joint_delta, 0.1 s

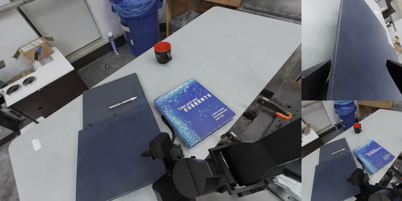R joints 50 107 40 32 23 -38, 328 291 80, 78 33 -53, 63 -38 68, 83. Camera 228 323 516, 45 -40 -80, -79 -60 -14

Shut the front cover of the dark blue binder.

R495509508502499492499
